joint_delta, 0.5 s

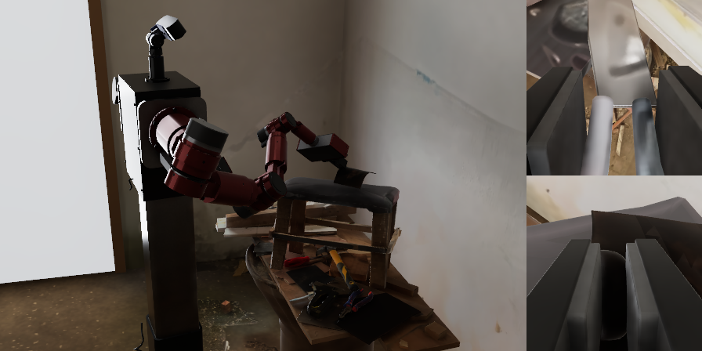R joints 155 -116 37 57 0 -81 -152, 585 -81 382, 77 10 -63, 38 -87 32, 8. L joints -82 -66 77 -95 -63 80 74, 364 500 98, 31 -56 -77, -88 -48 0, 24. Camera -342 -1652 997, 36 87 -34, 93 -38 0

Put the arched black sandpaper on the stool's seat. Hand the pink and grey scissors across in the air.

R477529461513515529525492 L500500500500500500500489
